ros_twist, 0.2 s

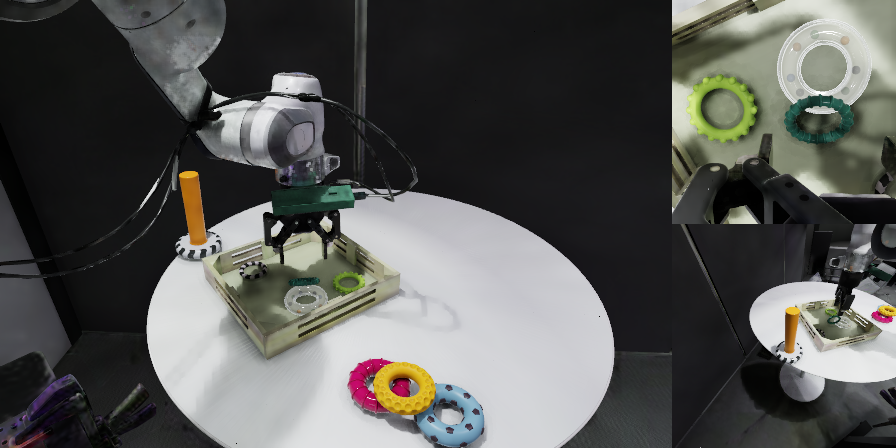R 627 77 77, -3 -2 -100, -85 53 1, 79. Camera 183 -475 548, 61 63 -49, 72 -70 -1

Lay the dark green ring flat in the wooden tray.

twist: {linear: {x: 0.001, y: -0.004, z: -0.028}, angular: {x: -0.01, y: 0.01, z: -0.01}}
gripper: {position: 0.080}
